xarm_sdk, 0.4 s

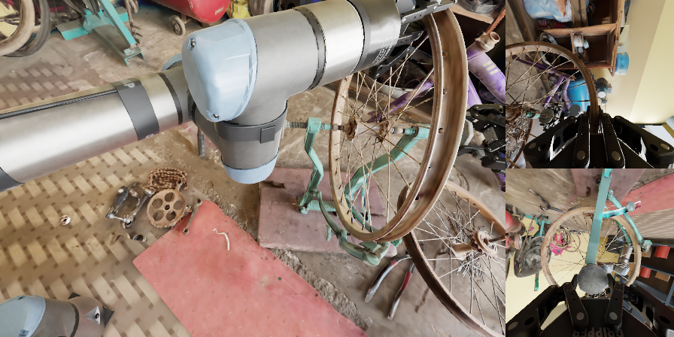R 588 -272 405, -26 97 1, -95 -26 -18, 65. L 544 -104 617, 76 -65 -4, 2 -4 100, 17. Camera 152 4 751, 54 19 -82, 33 -94 -1
right.set_servo_cartesian([588.4, -271.8, 405.1, -88.2, 79.4, 16.9])
right.set_gripper_position(633)
left.set_servo_cartesian([544.3, -103.7, 616.6, 92.3, -1.2, 49.1])
left.set_gripper_position(169)

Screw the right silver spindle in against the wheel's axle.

right.set_servo_cartesian([588.5, -271.5, 405.1, 89.4, 55.3, 194.4])
right.set_gripper_position(740)
left.set_servo_cartesian([543.8, -104.3, 616.6, 92.4, -1.2, 49.1])
left.set_gripper_position(2)
